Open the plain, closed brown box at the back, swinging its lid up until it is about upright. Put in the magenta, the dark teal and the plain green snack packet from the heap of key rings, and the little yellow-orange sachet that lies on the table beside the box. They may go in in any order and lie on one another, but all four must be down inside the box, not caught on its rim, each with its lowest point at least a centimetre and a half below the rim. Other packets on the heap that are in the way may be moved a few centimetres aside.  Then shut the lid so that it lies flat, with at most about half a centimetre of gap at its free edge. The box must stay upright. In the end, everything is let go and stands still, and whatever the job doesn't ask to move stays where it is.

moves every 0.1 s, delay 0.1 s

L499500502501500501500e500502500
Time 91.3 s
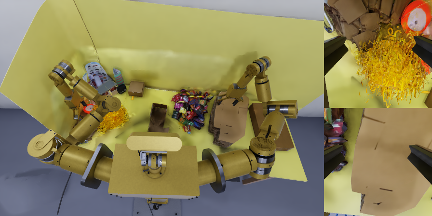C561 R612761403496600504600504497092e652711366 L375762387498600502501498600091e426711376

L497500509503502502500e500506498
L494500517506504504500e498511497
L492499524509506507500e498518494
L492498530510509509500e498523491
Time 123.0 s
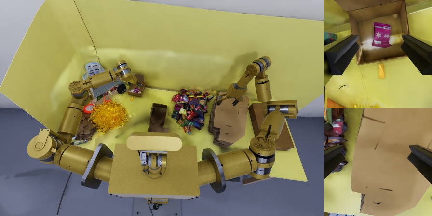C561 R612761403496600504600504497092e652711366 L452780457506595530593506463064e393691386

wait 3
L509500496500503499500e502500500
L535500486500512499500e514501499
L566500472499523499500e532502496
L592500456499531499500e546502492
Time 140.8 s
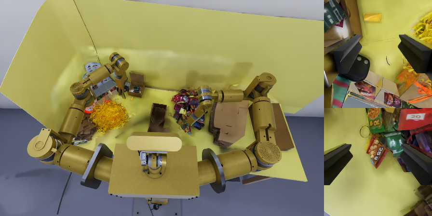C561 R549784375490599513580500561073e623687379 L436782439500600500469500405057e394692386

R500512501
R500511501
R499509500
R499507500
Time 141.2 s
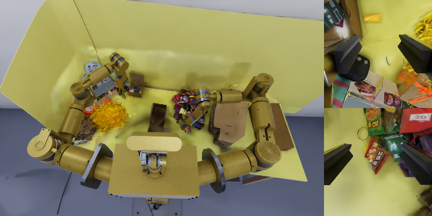C561 R549788376490599513580500560073e623689379 L436782439500600500469500405057e394692386

R500504500499499500495
R501502500499499500495
R500500501500501500493
R500500500500500500493
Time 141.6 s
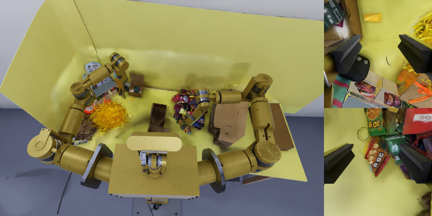C561 R548790376490599512579501561068e622690379 L436782439500600500469500405057e394692386

R501500497500500500493
R502500496500500500493e500493500
R502500495500500500493e500492500
R503500496501500500493
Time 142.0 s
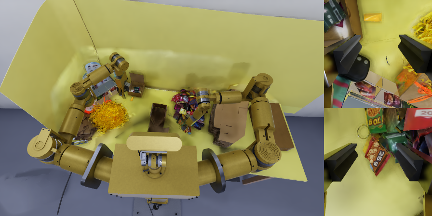C561 R549790375490599512580501560058e623689379 L436782439500600500469500405057e394692386

R502500495500500500493
R502500495500500500493
R503500495500500500493
R503500495500500500494
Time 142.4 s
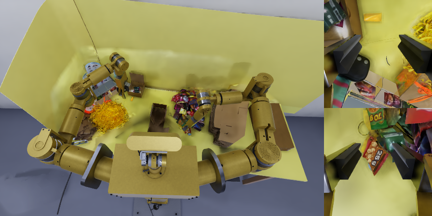C561 R549790374490599513579501561048e623688379 L436782439500600500469500405057e394692386

R502500495
R502500495
R503500495e499492500
R503500495e499491500
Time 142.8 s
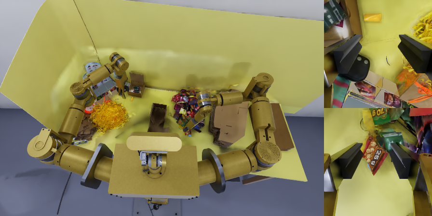C561 R550790371489599513580501561043e623688379 L436782439500600500469500405057e394692386

R503499497
R502500496
R502499495
R502498496
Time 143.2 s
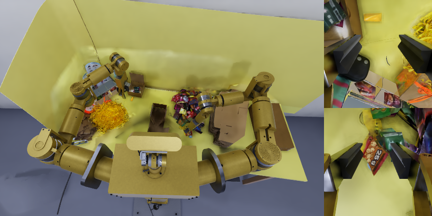C561 R551790369489599513580501560043e623686379 L436782439500600500469500405057e394692386

R501493498
R500488500e499485499
R500489502500495499500e500484499
R502492504501490498500
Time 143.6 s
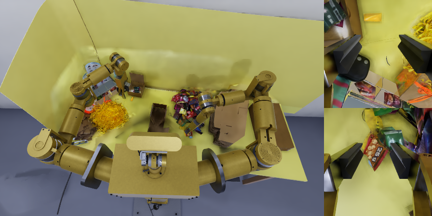C561 R552787368490599512578501562043e623683379 L436782439500600500469500405057e394692386

R502495504501487498505
R502497505501484498505
R503498505501484498507
R503498504501485498505
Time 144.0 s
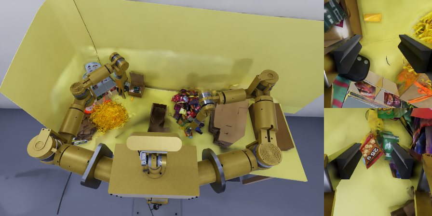C561 R553785369491599511562497578047e624680378 L436782439500600500469500405057e394692386

R502498503500491498500
R502499503500492498505e500492499
R502499503501488498500e500491499
R502498504501489499500
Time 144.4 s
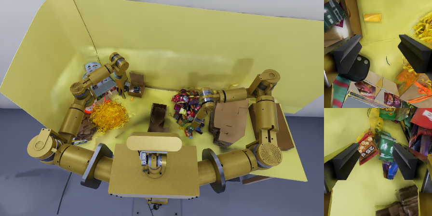C561 R554784370492599510547495588053e625678378 L436782439500600500469500405057e394692386

R501498503500490499500
R502498502500491498500
R502499502501492499500
R501499502501493499500
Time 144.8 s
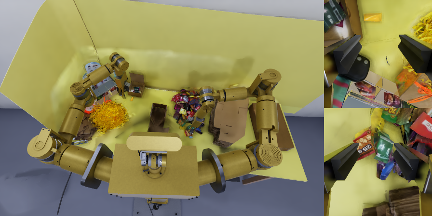C561 R555784371493599509533494594054e625677378 L436782439500600500469500405057e394692386

R501499501500496499500
R500500501500495499508
R501500502500493499508
R501499502500493499505e501493499
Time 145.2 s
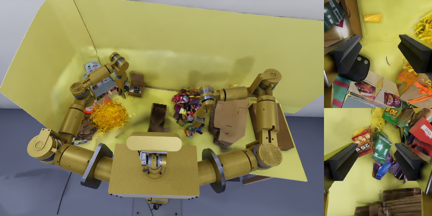C561 R555783372493599509524493597058e625677378 L436782439500600500469500405057e394692386

R502499502501493499500e500492499
R502498503501494499500
R501499502500494499500
R501499502500493499500
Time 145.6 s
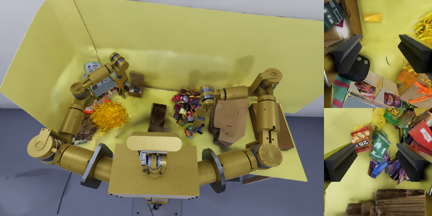C561 R556783373494599509513492599061e625675377 L436782439500600500469500405057e394692386

R501499502500492499500
R501499502501493499500
R501500501501497500500
R500500500
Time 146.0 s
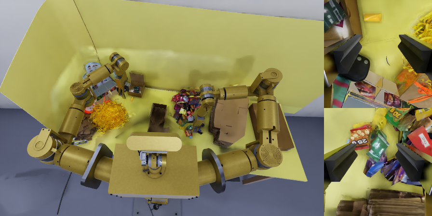C561 R556783373495600508503492600061e625675377 L436782439500600500469500405057e394692386

hold
hold
hold
R500500504500498499487
R500501508500497499487
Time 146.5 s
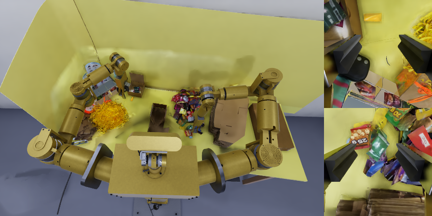C561 R556783374495600509502492600058e625675377 L436782439500600500469500405057e394692386

R499502509500498500475
R499502508499497500484
R500502505499498500491
R501504503
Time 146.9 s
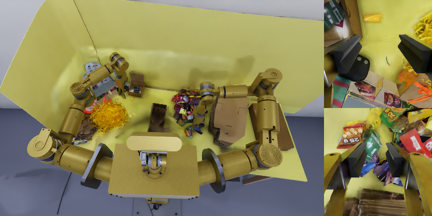C561 R556783377495600508497492600030e626675377 L436782439500600500469500405057e394692386

R500506501
R500504500
R500504500
R500505500
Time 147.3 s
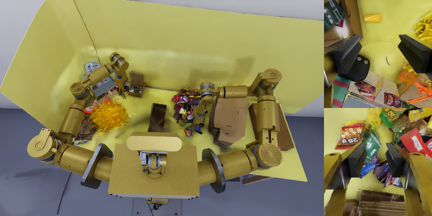C561 R556785378495600508497492600030e626677377 L436782439500600500469500405057e394692386

R500505500
R500504500
R500504499
R500504500
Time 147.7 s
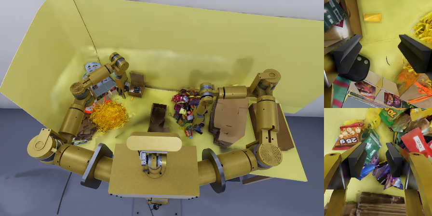C561 R556786378495600508497492600030e626678378 L436782439500600500469500405057e394692386

R500504500
R500502500
hold
hold
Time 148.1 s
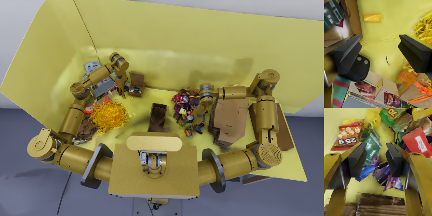C561 R556788378495600508497492600030e626678378 L436782439500600500469500405057e394692386

R500501498500501500506
R500501497500501500506
R499500498500501500500
R499500498
R500501498500502500509
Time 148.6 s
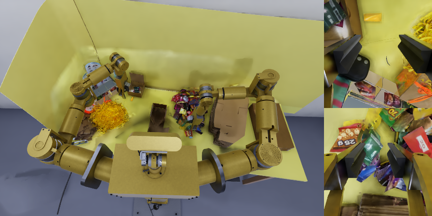C561 R556788377495600508499492600035e626678378 L436782439500600500469500405057e394692386

R500501498500502500509
R500501497500501500505
R500501497500502500500
R499500498500502500508
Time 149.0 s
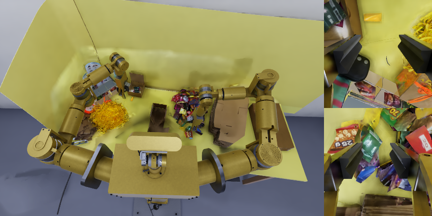C561 R556788376495600508502492600043e625678378 L436782439500600500469500405057e394692386

R499500498500501500508
R500501497500501500506
R500501498
hold
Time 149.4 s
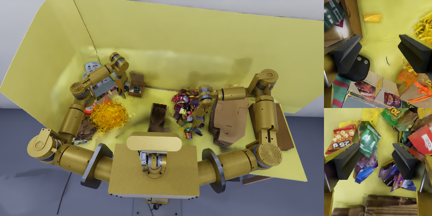C561 R556788376495600508504492600050e625679378 L436782439500600500469500405057e394692386

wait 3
R497501498497501500491
R495501497494500500491
R495501498493500500494
R495502499494500500500
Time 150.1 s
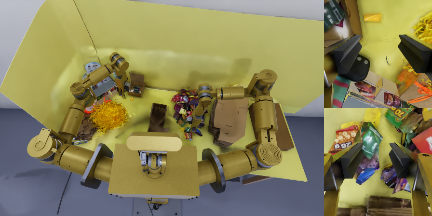C561 R555789375496600503504498600041e624680378 L436782439500600500469500405057e394692386

R496502499495500500500
R496501498495500500494
R496501498495500500494
R497502499496500500500
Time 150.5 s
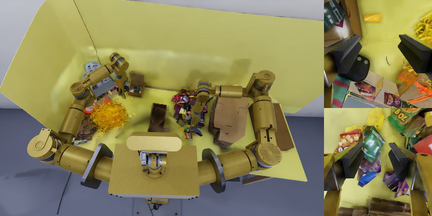C561 R553790374496600495504506600037e623682379 L436782439500600500469500405057e394692386

R497502499497500500500
R497501499497500500500
R497501499497500500500
R498501499497500500500
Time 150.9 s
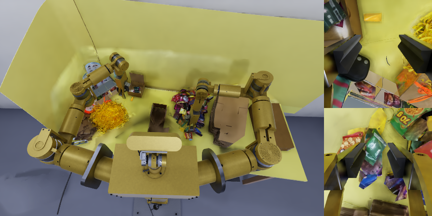C561 R552790374496599490504511599035e622684379 L436782439500600500469500405057e394692386

R499501499
R499501498498500501500
R499501498
R499502498499500500500
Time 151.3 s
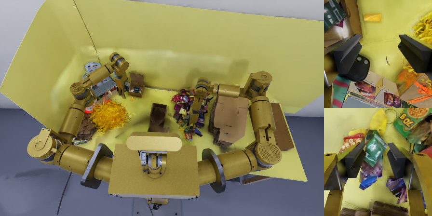C561 R552791373495599486503514599035e622685379 L436782439500600500469500405057e394692386

hold
R499500499499500500511
R500500498499500500511
R500500498500500500507
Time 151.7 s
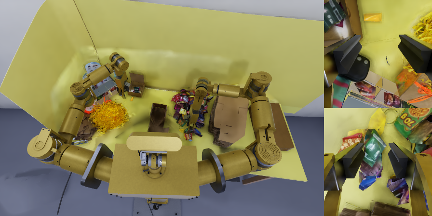C561 R551791372495599485503515599041e622686379 L436782439500600500469500405057e394692386

R500500498
hold
hold
hold
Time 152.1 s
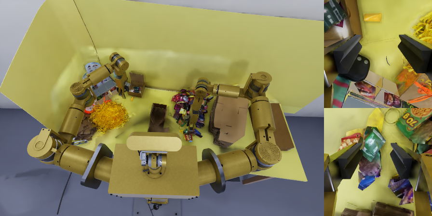C561 R551791372495599485503515599045e621686379 L436782439500600500469500405057e394692386

hold
R503496498503500495488
R507493496506499490488
R506491495508497489480
R506490495508497489488
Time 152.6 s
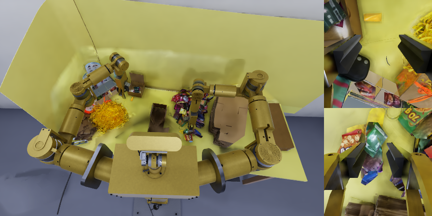C561 R553789370504599490505510599030e615683380 L436782439500600500469500405057e394692386

R508492496506497488483
R509495496505497486490
R509499497503498485491
R509503497501499485500
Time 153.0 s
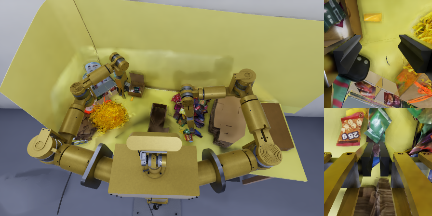C561 R558786369525597498503501600008e599679379 L436782439500600500469500405057e394692386

R505505497500499490495
R500506497500499495500
R498507499
R496507499
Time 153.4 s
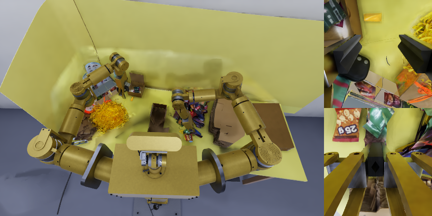C561 R560788368537593499503500600000e588681378 L436782439500600500469500405057e394692386

R494505499
R492503499
R492503499
R492503499
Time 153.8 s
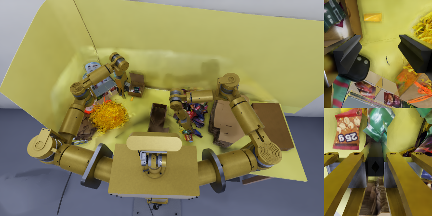C561 R558790368537593499503500600000e585683377 L436782439500600500469500405057e394692386

R492503498
R492503498
R491503499
R491503499
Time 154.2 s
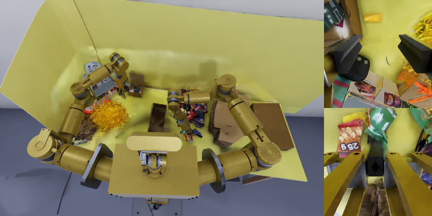C561 R554791368538593499503500600000e582684376 L436782439500600500469500405057e394692386

R492503499
R492503499e494510498
R492503499e494511497
R491503497
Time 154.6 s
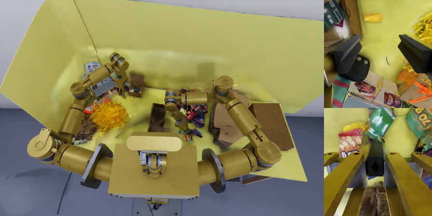C561 R551792368538593499503499600000e579687375 L436782439500600500469500405057e394692386

R495502498
hold
R500495501500500505514
R500490503500500510508
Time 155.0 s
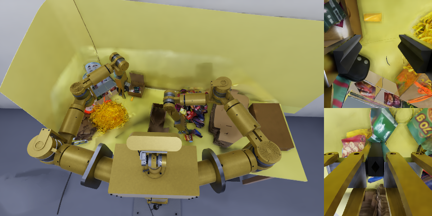C561 R549793367536593499503500600001e579688375 L436782439500600500469500405057e394692386

R499489506500500512515
R496491505501500513508
R495495504502501510520
R495498504501500507516
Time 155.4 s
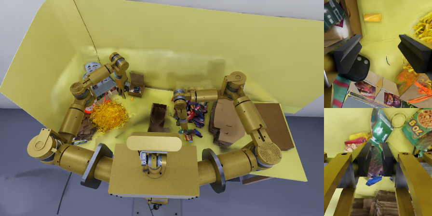C561 R547790368520598500502499600018e592683379 L436782439500600500469500405057e394692386

R495499502501500506509
R496500502501500505500
R496500501501500504515
R496500501501500504515
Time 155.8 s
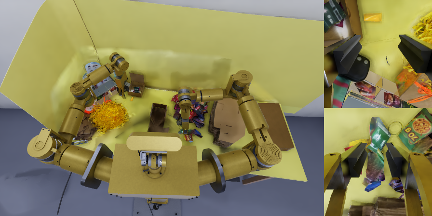C561 R545790369511599502502498600033e598683380 L436782439500600500469500405057e394692386

R496500501500500504509
R497500501500500503500
R497500501501500503500
R497500501
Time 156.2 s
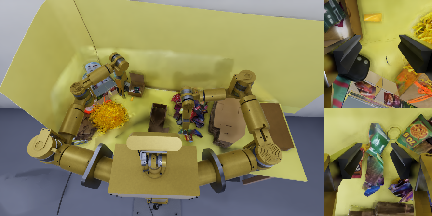C561 R543790369506600503502497600044e602683380 L436782439500600500469500405057e394692386

R498500501500500502500
R497500500500500502514
R498500500501500502514
R498500501501500502509
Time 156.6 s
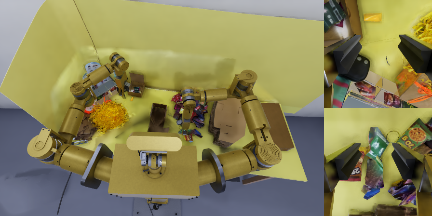C561 R542790369503600503502496600053e603683380 L436782439500600500469500405057e394692386

R498499501500500502500
R498499500
R498500500500500502500
R498500501501499503500
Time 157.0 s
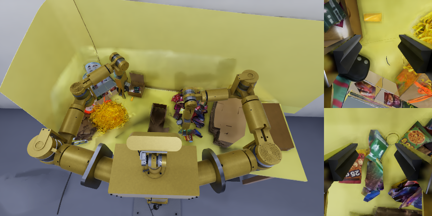C561 R541789369500600504503496600057e605683380 L436782439500600500469500405057e394692386

R499500501
R498500501500500502500
R497500500
hold
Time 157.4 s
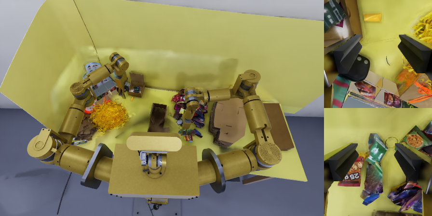C561 R540789370497600505502495600057e607683380 L436782439500600500469500405057e394692386

hold
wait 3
R500506501501500500496
R501511501502501499500
R500508499
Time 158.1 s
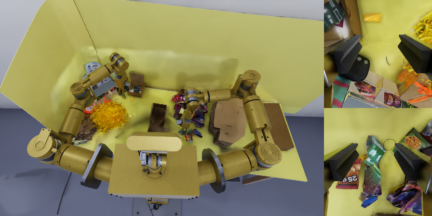C561 R539790371496600506503494600055e607683380 L436782439500600500469500405057e394692386

R500507499501499498494
R501509500502500498495
R500509499502500498500
R500507499
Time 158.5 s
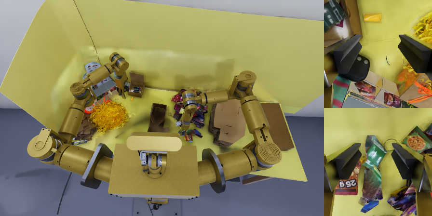C561 R539794371498600509503492600048e604685380 L436782439500600500469500405057e394692386

R500507500
R500507500
R500506499
R500503499500500500494
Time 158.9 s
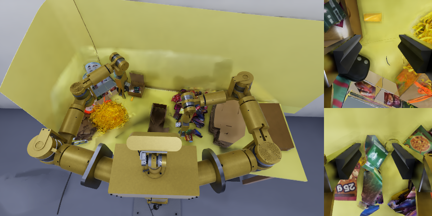C561 R539797371499600509503491600048e602686380 L436782439500600500469500405057e394692386

R500501500500500500494
R500500500500500500491
R500500500500500500495
hold
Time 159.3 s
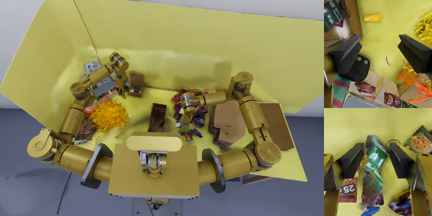C561 R539797370499600509503491600039e602687380 L436782439500600500469500405057e394692386

hold
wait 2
R500500500500500500494
R500500500500500500494
R500500500500500500493
